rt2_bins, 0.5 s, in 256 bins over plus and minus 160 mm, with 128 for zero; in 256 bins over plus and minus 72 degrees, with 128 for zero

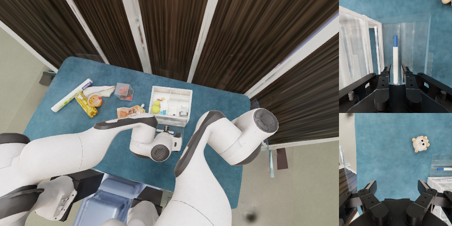R 486 -527 251, 0 -1 -100, -12 99 -1, 85. L 454 -248 76, 36 5 -93, -92 -10 -37, 22. Camera 330 -305 956, 28 8 -96, 26 -97 0

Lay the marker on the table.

0 128 128 128 128 128 128 0 136 129 107 128 128 128 188
